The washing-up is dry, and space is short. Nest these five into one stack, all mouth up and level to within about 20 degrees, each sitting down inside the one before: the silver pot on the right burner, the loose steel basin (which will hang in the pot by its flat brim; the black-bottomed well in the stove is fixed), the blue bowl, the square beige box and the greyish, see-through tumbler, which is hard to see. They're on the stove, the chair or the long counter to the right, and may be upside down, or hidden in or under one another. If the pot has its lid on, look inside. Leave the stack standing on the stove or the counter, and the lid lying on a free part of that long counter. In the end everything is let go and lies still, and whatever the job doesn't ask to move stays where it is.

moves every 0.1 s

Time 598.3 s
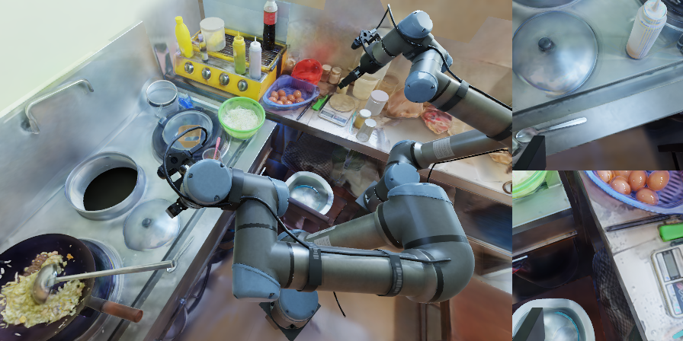C557 R587662460468588534572499569087 L456661332467588535571498570088

R495512498498495498468 L496503510499507500460
R490524496497491495468 L492507521498513500460
R483544494494483491468 L486513539496524500460
R479555492493479489483 L482516550494530501462
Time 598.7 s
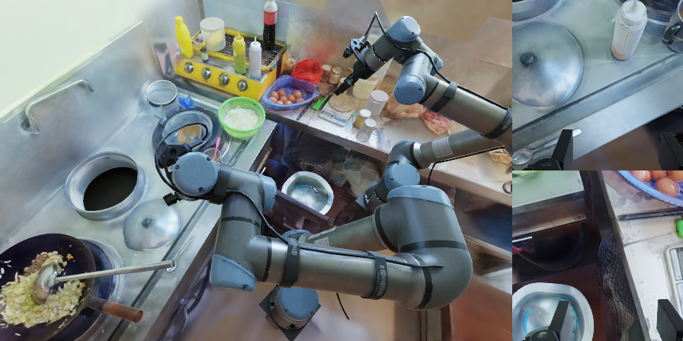C557 R583672458470592526561498579056 L453664341475589538584500554052

R475566491491475488500 L479521560493536502477
R474569490491474488500 L477522564492538502487
R474572490490472488500 L477524567492538503500
R474572489490472489500 L476524568492538504500
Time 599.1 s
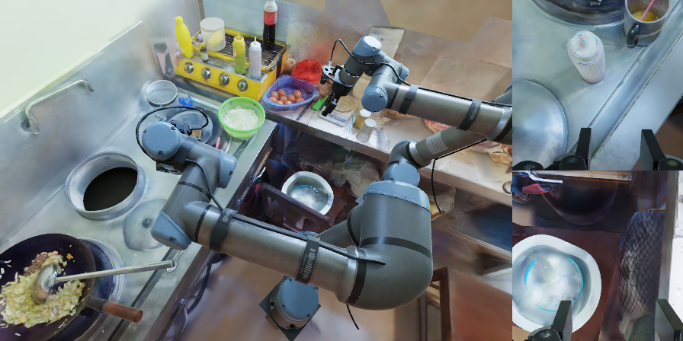C557 R574697454480598505531501595055 L444672365491592537599507509033

R475572489490472489500 L477526569493538505500
R476571489490472490500 L476527569493538505500
R476572489490472490500 L476529570493538506500
R477572488490472491500 L477529569494538507500
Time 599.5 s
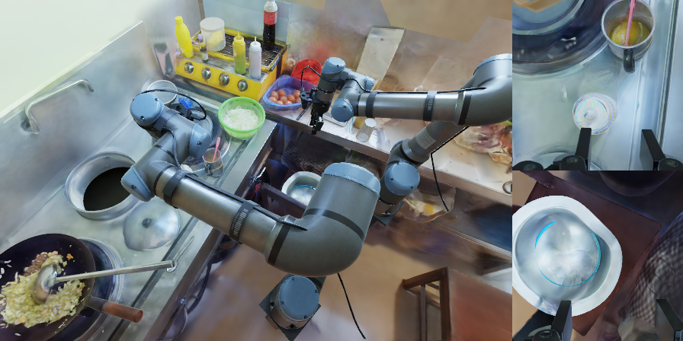C557 R565723450494599488496512599055 L436682391501595531591512460033

R477573488490472492500 L478530569494537508500
R478573488490472492500 L478531569494537508500
R479572489490473493500 L478533569494536508500
R480572489491474493500 L478534568495536508500
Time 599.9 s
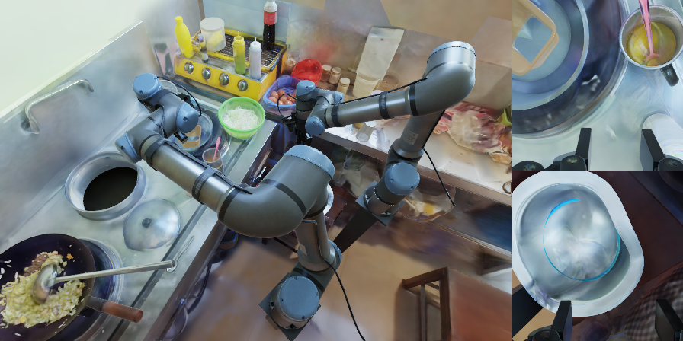C557 R557750446511597476464526590055 L427693416504597523561516422033

R482572489491475495500 L479538565496535509500
R483573488491476495500 L480541564496535509500
R487570489492480496500 L483545558496532508500
R489567490494483497500 L485547553497528507500
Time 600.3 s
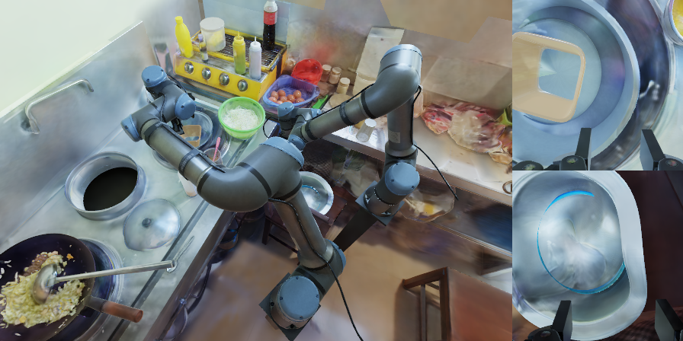C557 R552774442523593471444537574055 L421706436502598518525517405033

R495558491496488498500 L489547539498519505500
R498550492498492499500 L492545529499513504500
R502538495499497499500 L496537516499506502500
R503531496 L498531510500504501500
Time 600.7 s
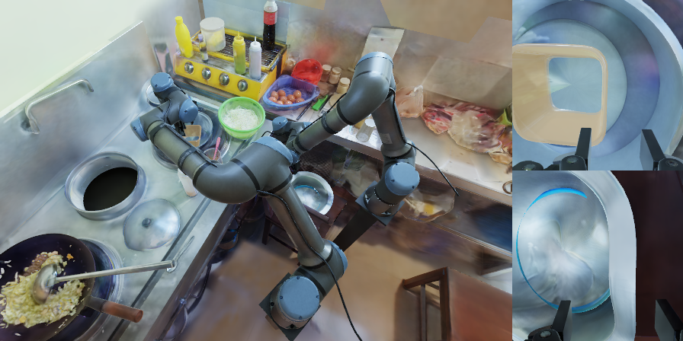C557 R551792439528592471437540566055 L418722448500599515505515401033

R503517498 L499517504
R501507498 L500509502
L500502501
hold
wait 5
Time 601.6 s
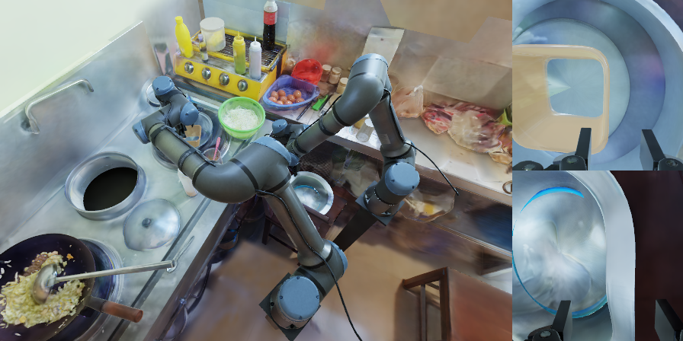C557 R551797439528591471437541566055 L418726449500599516504516401033

R504509497499499499500 L500513503
R507519495 L499525506
R508528493498500498500 L499538509
R508530493 L499541509
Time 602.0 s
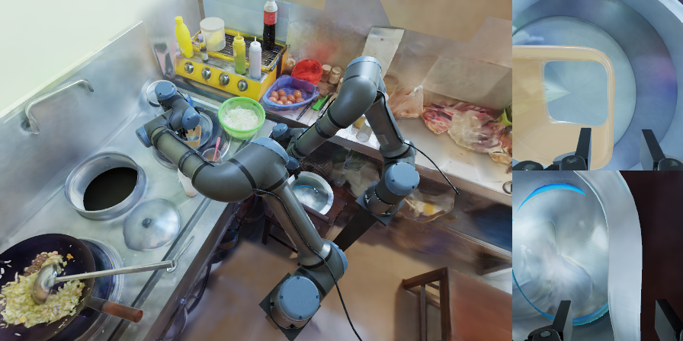C557 R553802437530591470437542565055 L417733451500599516504516401033

R506531493 L500543509
R505530494 L500542507
R504525495 L500535505
R504520497 L500527503
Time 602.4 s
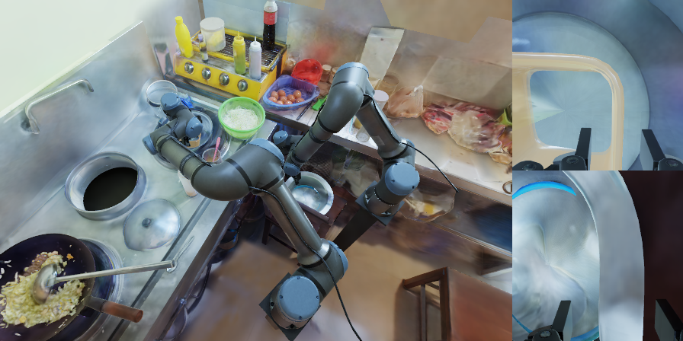C557 R556814435530590469438543565055 L417749454500599516504516401033

R502511498 L500514502
R501505499 L500507500
hold
hold
